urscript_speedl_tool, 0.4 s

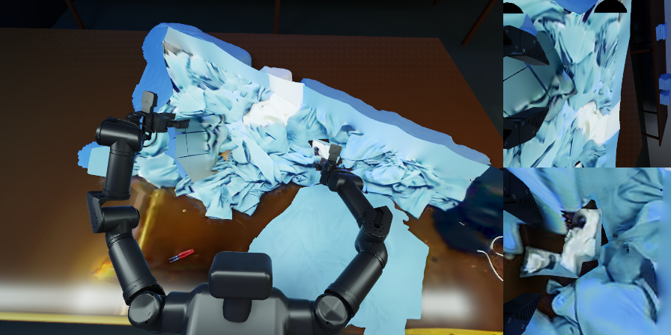R 400 1150 807, 24 72 66, 94 0 -34, 104. L -288 843 830, 41 60 69, 88 -4 -48, 69. Camera 1185, 1 82 57, 100 -1 0

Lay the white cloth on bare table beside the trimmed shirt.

speedl(in_tool([0.000, 0.001, 0.000, 0.01, -0.01, 0.01]), a=5) # right
rq_move(179) # right
speedl(in_tool([0.000, 0.000, 0.000, 0.00, 0.00, 0.00]), a=5) # left
rq_move(90) # left
